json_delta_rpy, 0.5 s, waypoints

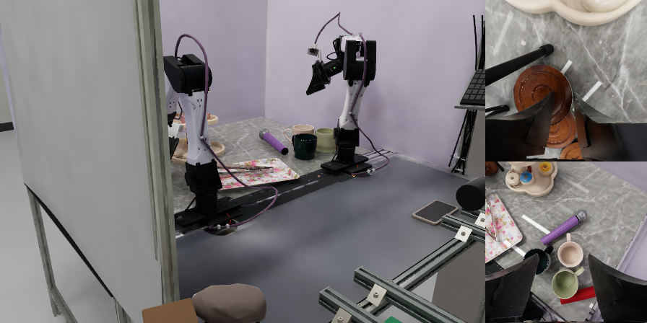R 240 -355 257, 72 51 -47, 58 -82 0, 87. L 364 249 37, 45 -39 -80, -79 -59 -15, 31. Camera -881 879 583, 73 -58 -36, -62 -78 0

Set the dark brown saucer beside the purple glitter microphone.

{"right": {"position": {"x": -0.1, "y": 0.1, "z": 0.3}, "grip": 1.00}, "left": {"position": {"x": -7.4, "y": 0.2, "z": -10.1}, "rotation": {"roll": 1.4, "pitch": 0.8, "yaw": 0.4}, "grip": 0.00}}
